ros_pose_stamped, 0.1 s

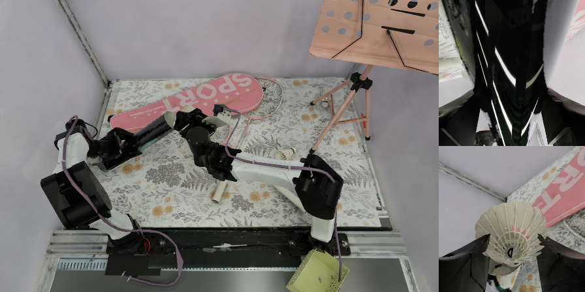R 341 128 267, 97 22 -7, 9 -63 -77, 47. L 312 330 135, 42 -47 -78, 90 35 27, 66. Camera -175 -1 955, 51 3 -86, 1 -100 -3
right_pose: {position: {x: 0.3406, y: 0.1282, z: 0.2672}, orientation: {x: -0.692, y: 0.236, z: -0.580, w: 0.358}}
right_gripper: {position: 0.0471}
left_pose: {position: {x: 0.3118, y: 0.3301, z: 0.1355}, orientation: {x: 0.564, y: 0.755, z: -0.067, w: 0.328}}
left_gripper: {position: 0.0659}

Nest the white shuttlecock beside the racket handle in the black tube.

right_pose: {position: {x: 0.3401, y: 0.1473, z: 0.2706}, orientation: {x: -0.675, y: 0.251, z: -0.579, w: 0.382}}
right_gripper: {position: 0.0283}
left_pose: {position: {x: 0.3119, y: 0.3299, z: 0.1357}, orientation: {x: 0.564, y: 0.755, z: -0.067, w: 0.328}}
left_gripper: {position: 0.0250}
